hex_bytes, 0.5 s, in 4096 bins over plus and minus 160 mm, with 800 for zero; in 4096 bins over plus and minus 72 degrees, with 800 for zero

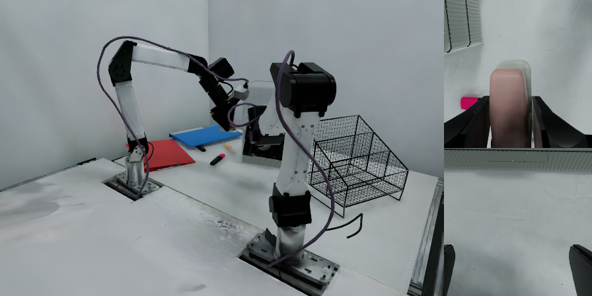R 155 404 963, 28 43 86, 95 2 -32, 84. L 28 322 1046, 59 80 -10, -38 16 -91, 27. Camera 516, 0 37 93, 100 0 0

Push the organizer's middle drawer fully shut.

80D7E188D7FA8197E01178008008007FC8037FDE06
